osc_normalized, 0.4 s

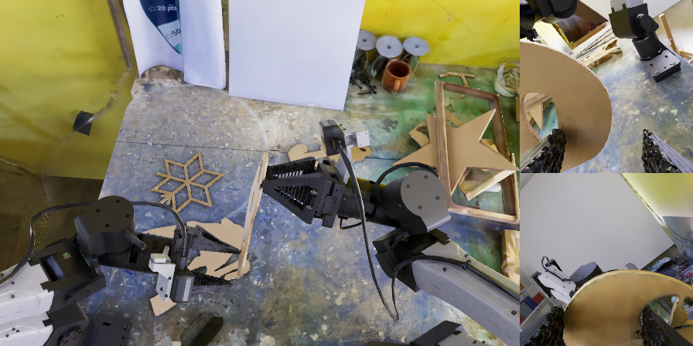R 192 -21 313, 5 98 17, 73 8 -68, 51. L 99 33 192, -2 -98 -19, -83 12 -54, 51. Camera -79 -32 834, 47 4 -88, 9 -100 0

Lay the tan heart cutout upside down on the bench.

[0.000, 0.000, 0.000, 0.000, 0.000, 0.000, 0.77, 0.001, -0.042, 0.001, 0.026, 0.025, -0.023, -0.11]
